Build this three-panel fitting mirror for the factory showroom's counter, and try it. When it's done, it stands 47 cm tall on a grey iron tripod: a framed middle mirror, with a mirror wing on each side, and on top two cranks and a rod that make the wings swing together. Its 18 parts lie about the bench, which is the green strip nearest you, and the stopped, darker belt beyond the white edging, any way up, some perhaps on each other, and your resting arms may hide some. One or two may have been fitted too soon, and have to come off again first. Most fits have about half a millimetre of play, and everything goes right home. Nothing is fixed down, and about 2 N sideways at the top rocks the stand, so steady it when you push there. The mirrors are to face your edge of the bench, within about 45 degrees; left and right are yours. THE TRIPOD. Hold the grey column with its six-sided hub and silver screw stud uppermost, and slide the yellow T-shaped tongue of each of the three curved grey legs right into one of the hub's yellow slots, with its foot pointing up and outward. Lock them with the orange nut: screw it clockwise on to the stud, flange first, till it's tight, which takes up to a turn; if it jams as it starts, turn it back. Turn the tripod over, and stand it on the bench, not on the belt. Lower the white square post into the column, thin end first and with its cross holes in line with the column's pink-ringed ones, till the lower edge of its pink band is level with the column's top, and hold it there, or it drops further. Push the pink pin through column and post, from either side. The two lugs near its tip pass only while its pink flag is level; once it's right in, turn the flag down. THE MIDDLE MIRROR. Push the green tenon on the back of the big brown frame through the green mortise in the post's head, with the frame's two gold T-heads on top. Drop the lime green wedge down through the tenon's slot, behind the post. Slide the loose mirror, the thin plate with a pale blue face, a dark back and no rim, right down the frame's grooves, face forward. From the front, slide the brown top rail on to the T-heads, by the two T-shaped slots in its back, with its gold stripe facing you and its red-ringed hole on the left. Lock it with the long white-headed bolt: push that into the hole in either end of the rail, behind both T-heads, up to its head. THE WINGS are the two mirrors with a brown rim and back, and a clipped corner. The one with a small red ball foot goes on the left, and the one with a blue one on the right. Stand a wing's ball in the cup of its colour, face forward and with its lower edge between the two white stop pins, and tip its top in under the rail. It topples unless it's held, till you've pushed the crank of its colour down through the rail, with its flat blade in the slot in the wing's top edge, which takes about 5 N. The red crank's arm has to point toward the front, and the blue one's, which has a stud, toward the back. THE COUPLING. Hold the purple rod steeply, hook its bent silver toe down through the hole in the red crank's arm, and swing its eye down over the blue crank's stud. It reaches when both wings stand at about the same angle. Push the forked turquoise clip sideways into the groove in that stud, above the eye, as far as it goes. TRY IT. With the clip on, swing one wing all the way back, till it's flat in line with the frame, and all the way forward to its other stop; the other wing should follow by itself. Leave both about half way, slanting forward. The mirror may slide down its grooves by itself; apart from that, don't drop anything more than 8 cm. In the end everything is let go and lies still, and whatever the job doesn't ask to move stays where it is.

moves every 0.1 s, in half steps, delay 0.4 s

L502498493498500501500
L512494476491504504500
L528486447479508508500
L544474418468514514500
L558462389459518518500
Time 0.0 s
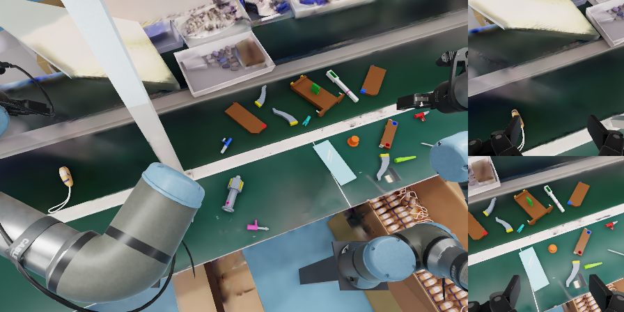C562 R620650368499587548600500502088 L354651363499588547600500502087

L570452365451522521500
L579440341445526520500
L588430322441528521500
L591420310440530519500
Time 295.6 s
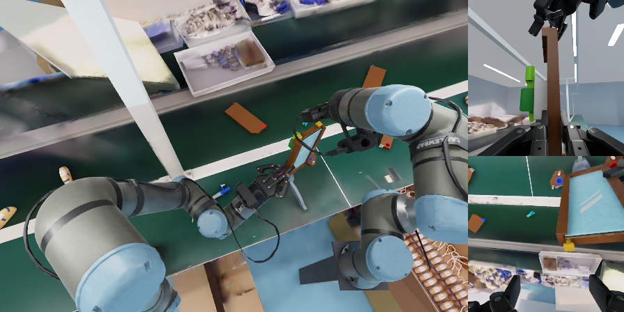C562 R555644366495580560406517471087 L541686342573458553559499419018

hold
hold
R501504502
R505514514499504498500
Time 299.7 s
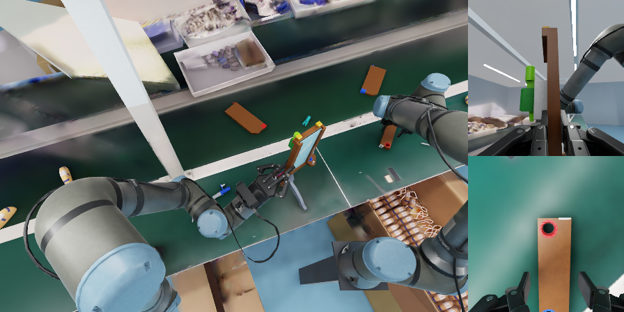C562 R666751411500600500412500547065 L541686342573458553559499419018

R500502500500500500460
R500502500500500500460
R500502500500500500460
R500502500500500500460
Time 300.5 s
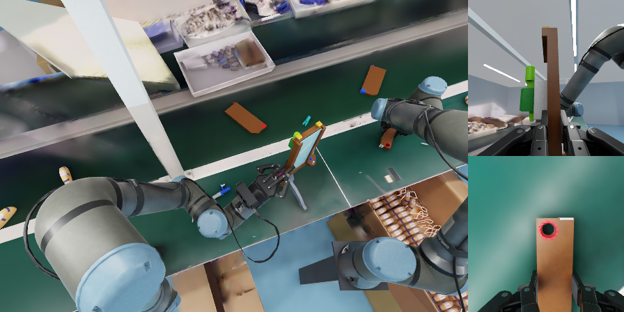C562 R666754411500600500412500547044 L541686342573458553559499419018

hold
R499490498
R499478498
R499466498
R500460503
R500460503
R500474503
R501486502
R501496502
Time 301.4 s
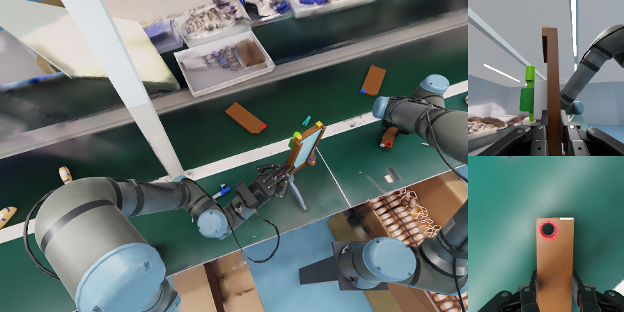C562 R666750411500600500412500547044 L541686342573458553559499419018

R501496502
R501496502
hold
hold
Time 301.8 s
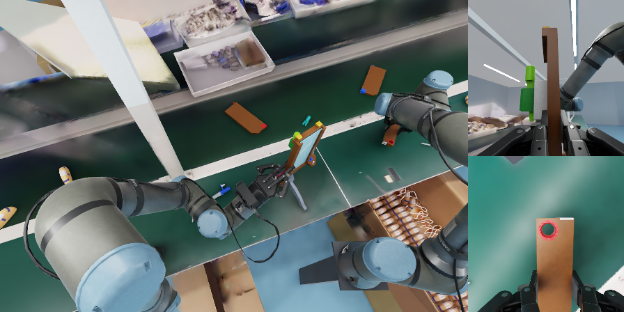C562 R666747411500600500412500547044 L541686342573458553559499419018

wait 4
R491494504
R465474516501502502490
R428446533502504503490
R385414546504506505490
R348386549505508506490
R311360543504510509490
R285338528503510510490
R266322505501512512490
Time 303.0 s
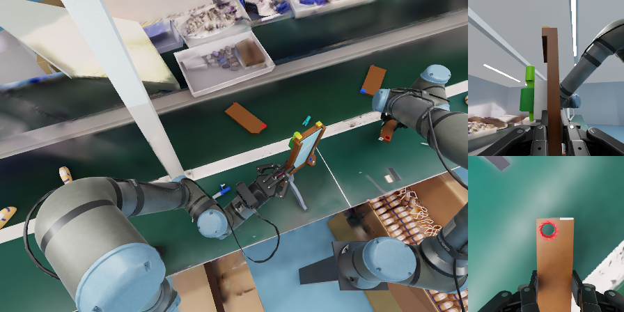C562 R656739416499600501413498548044 L541686342573458553559499419018

R252308473499512513490
R337374473500508510490
R339370449498508511490
R331356418495510511490
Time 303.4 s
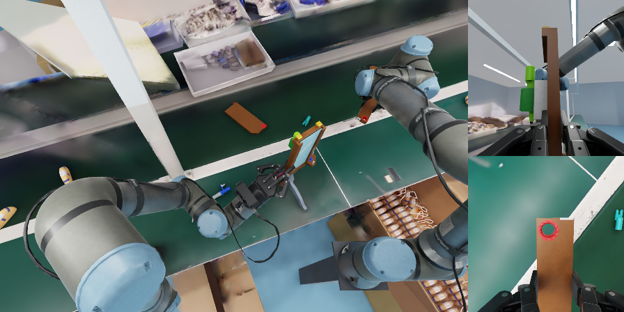C562 R620711421493600503416492554044 L541686342573458553559499419018

R346368424497508510490
R364372406494508509490
R369366378493508510490
R383376390494508509490
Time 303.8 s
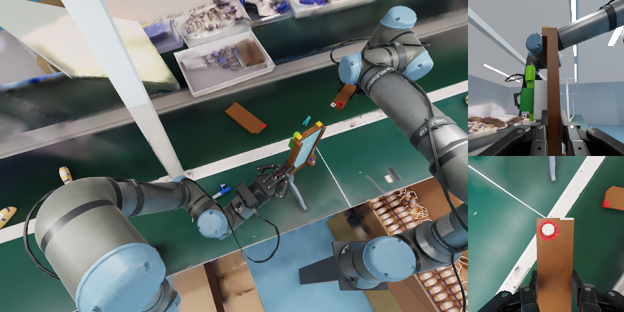C562 R586684412486599503420487559044 L541686342573458553559499419018

R406386381493508508490
R420386363490508507490
R404350310487510509490
R439370322489508508490
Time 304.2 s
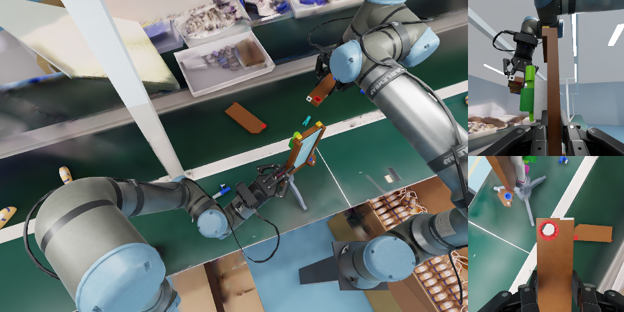C562 R561659392480598500424484563044 L541686342573458553559499419018

R463394344488508507490
R483418369489506505490
R494442403491504501490
R499464441
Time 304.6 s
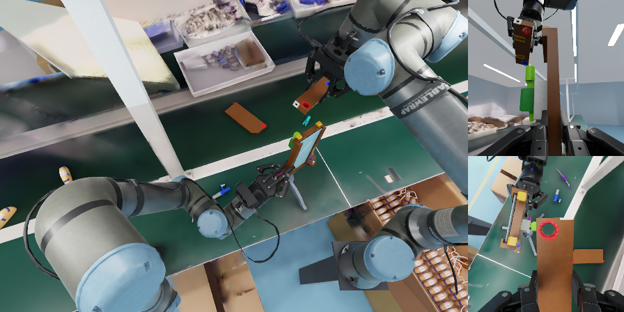C562 R548638365475597495429485569044 L541686342573458553559499419018

R498484474
R500498493
hold
hold
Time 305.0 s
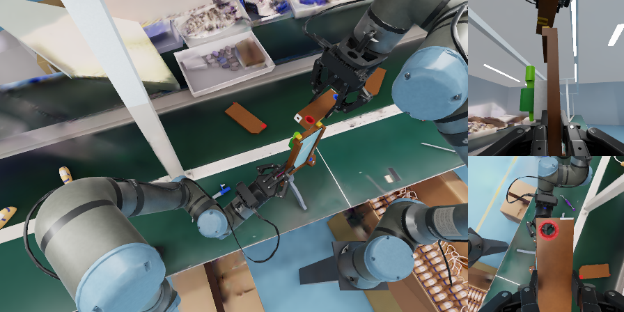C562 R547625346473596491431488571044 L541686342573458553559499419018

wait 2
R502516499499504496490
R509554491500510483490
R519600481502518469490
R528626477508522460490
R530620480510520463490
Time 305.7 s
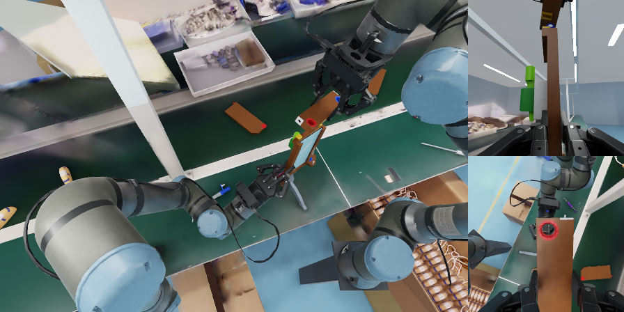C562 R547625345474596491431488571044 L541686342573458553559499419018

R523584488510514473490
R511540495505506486490
R502510499
hold
